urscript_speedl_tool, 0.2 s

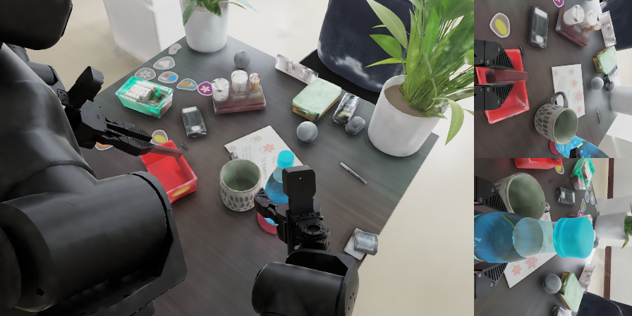R 91 691 437, -15 57 81, 98 1 18, 65. L -211 649 542, 64 72 26, 37 1 -93, 20. Camera 790, 0 79 61, 100 0 0

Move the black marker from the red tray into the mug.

speedl(in_tool([-0.019, 0.000, 0.011, 0.00, 0.00, 0.00]), a=5) # right
rq_move(195) # right
speedl(in_tool([0.115, 0.056, -0.016, -0.07, -0.45, 0.15]), a=5) # left
rq_move(255) # left
